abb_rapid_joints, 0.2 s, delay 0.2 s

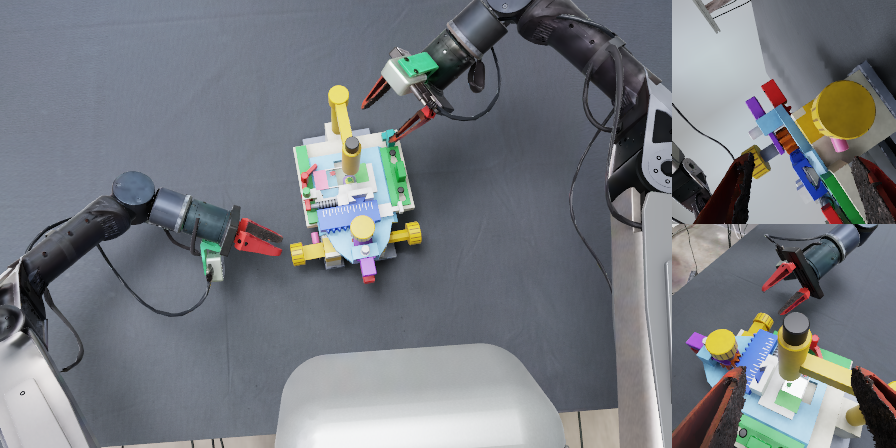R joints 40 165 -130 54 -84 -88, 518 -59 279, -39 72 -57, 88 48 0, 55. L joints -12 143 -107 -63 65 -130, 397 122 109, -35 -89 -29, 57 4 -82, 55. Camera 169 47 1035, 26 -3 -97, -10 -99 0
T_ROB_R: MoveAbsJ [39.9,165.2,-129.9,53.7,-83.8,-87.6], vmax, fine, tool0;
T_ROB_R: g_MoveTo 54.7;
T_ROB_L: MoveAbsJ [-12.3,143.2,-106.7,-63.1,65.3,-130.2], vmax, fine, tool0;
T_ROB_L: g_MoveTo 55.0;

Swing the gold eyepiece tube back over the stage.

T_ROB_R: MoveAbsJ [41.9,165.1,-130.3,54.9,-85.1,-86.3], vmax, fine, tool0;
T_ROB_R: g_MoveTo 55.7;
T_ROB_L: g_MoveTo 55.8;
